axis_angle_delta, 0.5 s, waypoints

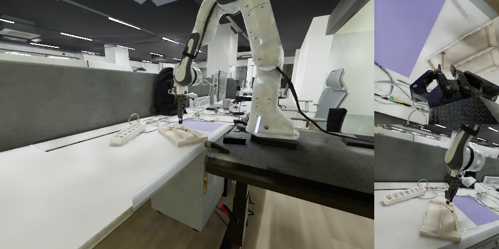R 462 -25 70, 0 0 -100, -46 89 0, 36. Camera -58 827 300, 47 -85 -24, -87 -49 1

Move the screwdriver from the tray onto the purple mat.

position: 0.2 -0.1 -4.8; rotation: 0.01 0.01 -1.00 0.5; gripper: 3.6
